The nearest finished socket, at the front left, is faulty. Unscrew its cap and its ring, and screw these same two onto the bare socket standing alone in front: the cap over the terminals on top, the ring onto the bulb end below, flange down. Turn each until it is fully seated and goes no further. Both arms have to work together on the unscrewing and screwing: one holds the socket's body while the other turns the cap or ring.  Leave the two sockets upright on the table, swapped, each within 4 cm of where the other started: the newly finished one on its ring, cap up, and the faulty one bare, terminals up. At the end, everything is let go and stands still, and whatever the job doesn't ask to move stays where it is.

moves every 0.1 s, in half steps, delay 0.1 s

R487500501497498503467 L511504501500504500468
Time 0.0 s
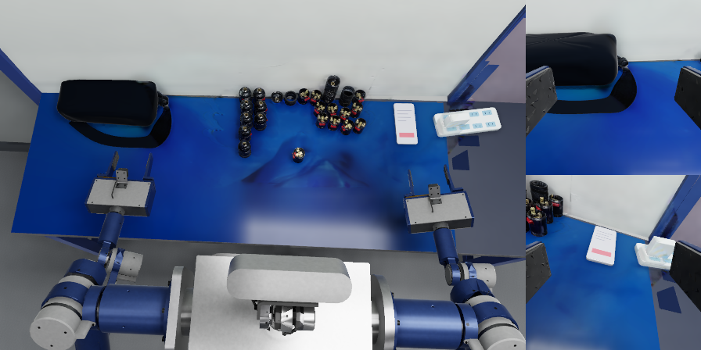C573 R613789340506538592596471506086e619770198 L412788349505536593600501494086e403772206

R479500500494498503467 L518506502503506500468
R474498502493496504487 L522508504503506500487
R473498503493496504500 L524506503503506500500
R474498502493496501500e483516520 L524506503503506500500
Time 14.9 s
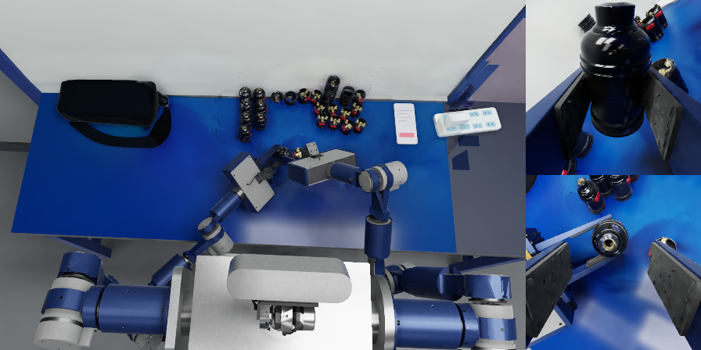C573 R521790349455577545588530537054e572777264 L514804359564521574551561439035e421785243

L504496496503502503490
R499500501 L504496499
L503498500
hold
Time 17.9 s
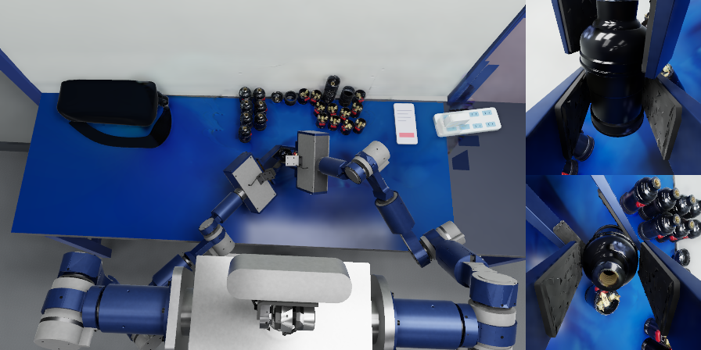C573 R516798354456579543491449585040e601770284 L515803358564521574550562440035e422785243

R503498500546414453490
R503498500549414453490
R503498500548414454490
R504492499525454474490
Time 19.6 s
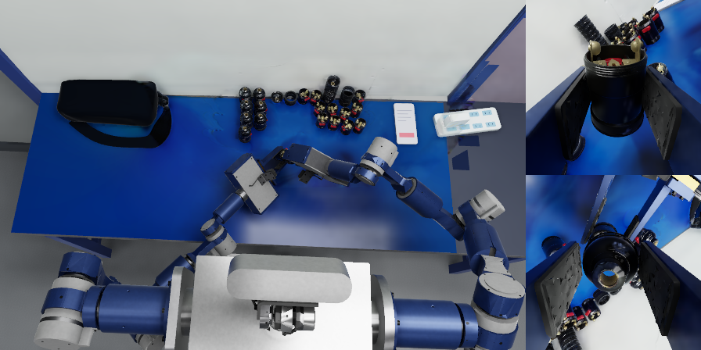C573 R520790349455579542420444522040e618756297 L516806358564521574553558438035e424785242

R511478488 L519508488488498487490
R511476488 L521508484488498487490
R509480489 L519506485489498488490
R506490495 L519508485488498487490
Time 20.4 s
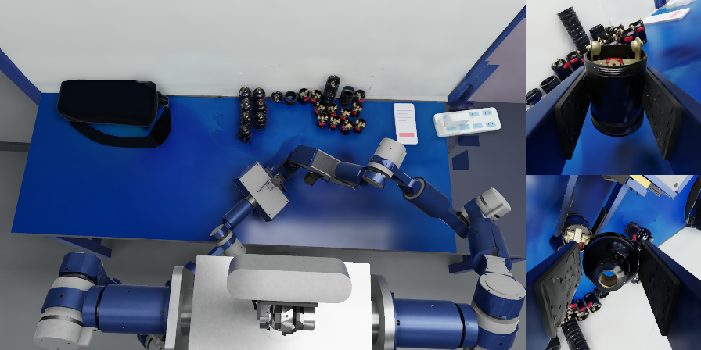C573 R523785346455579542420444522040e620754298 L524809353566523571563535431035e431784238

L520508487488498487490
L523508484487498485490
L518508487486498488490
L519506488486498488490
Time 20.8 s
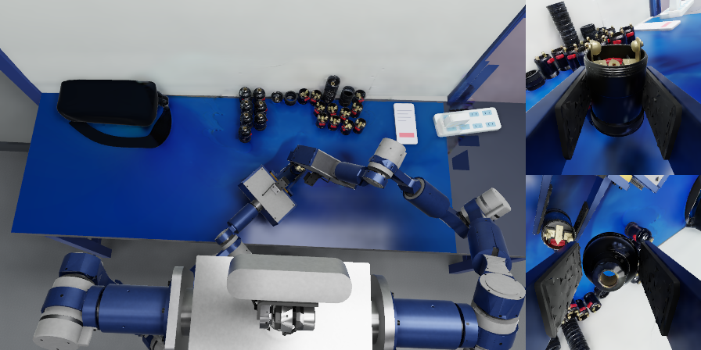C573 R523785346455579542420444521040e620754298 L528811349568522570566523429035e434782236

L520510487488498487490
L523510484488498487490
L520508487489498488490
L517510495492500491490
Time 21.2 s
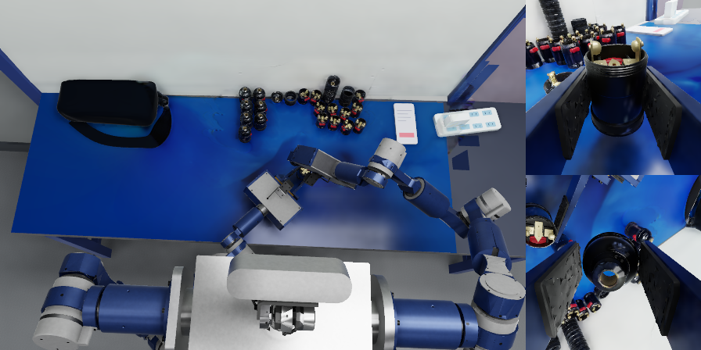C573 R523785346455579542420444521040e620754298 L533813346569522569569510428035e438781235

L515514502495500494490
L514514504496500496490
L514510504496500496490
L511510503496500496490
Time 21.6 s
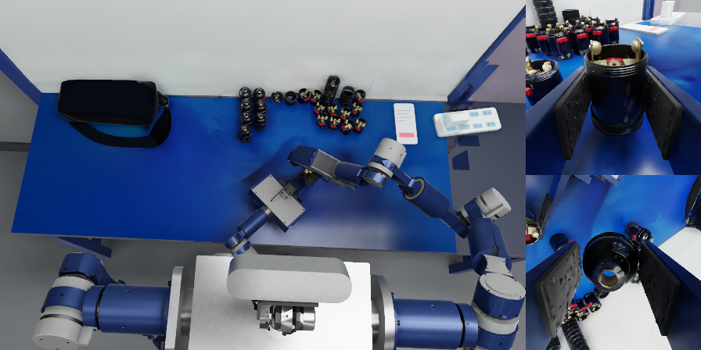C573 R523785346455579542420444522040e620754298 L536816346570523568569503428035e441780236

L510508502
L510510502497498497490
L507506502
L504502504
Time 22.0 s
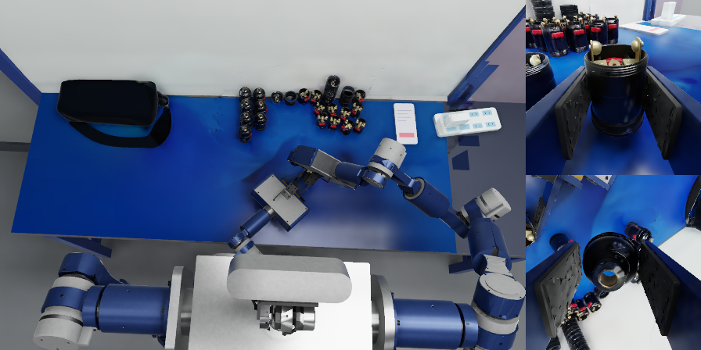C573 R523785346455579542420444522040e620754298 L538818346570522568570500428035e444780237

L504504504
L505506506
L505506506
L505504506
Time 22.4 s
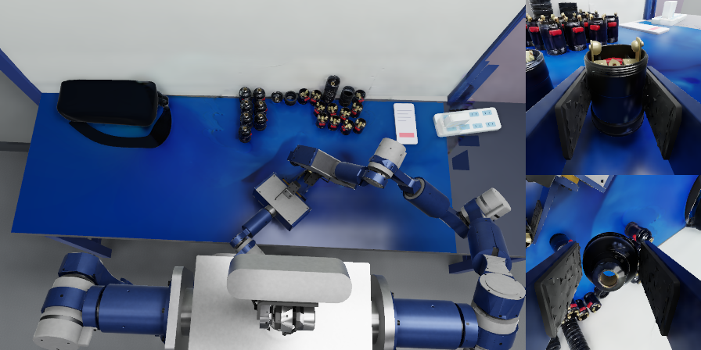C573 R523785346455579542420444522040e620754298 L539819347570522568570499428035e445779238

L504504504
L504504504
L505506506
L505504506
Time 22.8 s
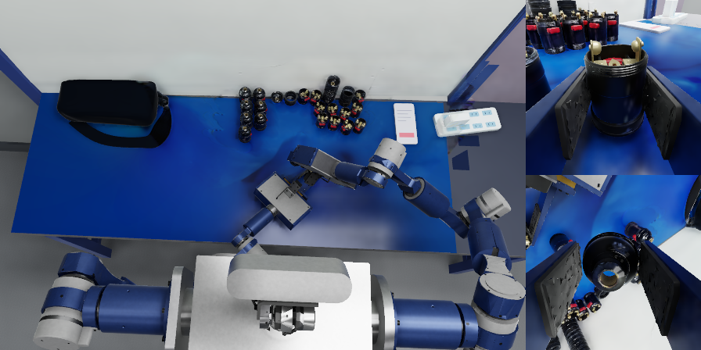C573 R523785346455579542420444522040e620754298 L540820348570522568570499428035e447779239

L504502504
L501504501
L500508503
L500508503
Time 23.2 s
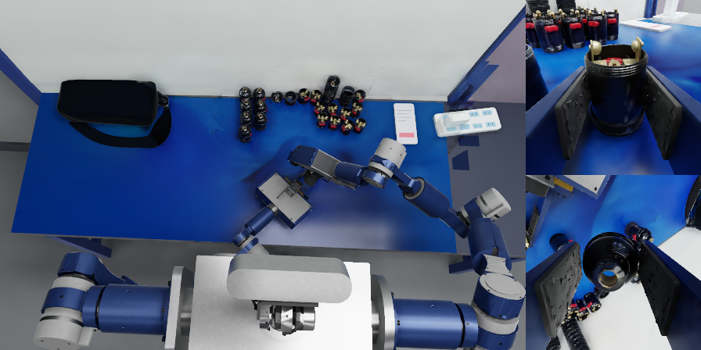C573 R523785346455579542420444522040e620754298 L541821349570522568570499428035e448778240

L500504500
hold
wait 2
L500500500500500500520
L500500500500500500520
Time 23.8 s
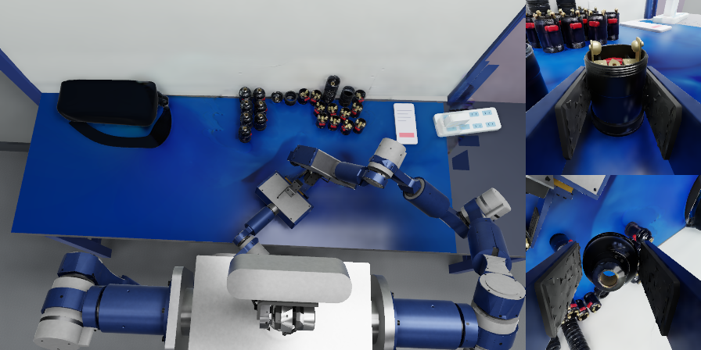C573 R523785346455579542420444522040e620754298 L541821349570522568570500428037e448778241

L499500501500500500514
hold
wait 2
L492498491
L485496484
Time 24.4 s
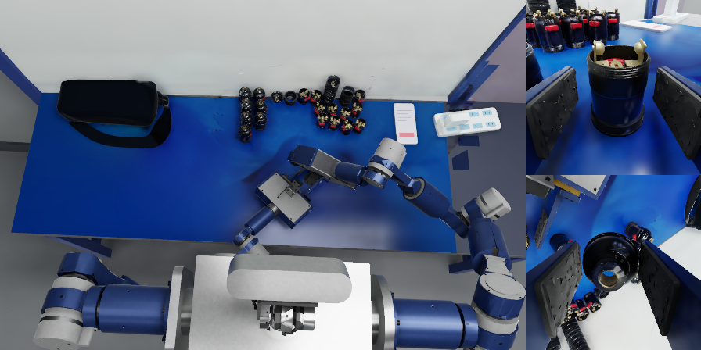C573 R523785346455579542420444522040e620754298 L540821349570522568570500429054e447778240

L480496481
L480496481
L480496483
L477496486
